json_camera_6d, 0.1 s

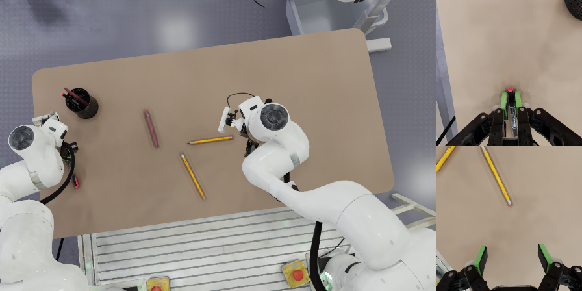R 108 -28 1405, -8 12 99, 26 -95 14, 80. L -518 36 1494, 0 16 99, 94 -34 5, 10. Camera 1494, 0 -16 -99
{"right": {"position": [0.108, -0.028, 1.405], "rotation": [-0.961, -0.272, -0.046, 0.264, -0.954, 0.141], "gripper": 0.080}, "left": {"position": [-0.518, 0.036, 1.494], "rotation": [-0.348, -0.925, 0.154, 0.938, -0.344, 0.053], "gripper": 0.010}}

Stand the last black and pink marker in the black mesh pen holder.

{"right": {"position": [0.134, -0.024, 1.394], "rotation": [-0.936, -0.348, -0.055, 0.338, -0.931, 0.137], "gripper": 0.081}, "left": {"position": [-0.517, 0.024, 1.468], "rotation": [-0.371, -0.924, 0.094, 0.928, -0.364, 0.081], "gripper": 0.000}}
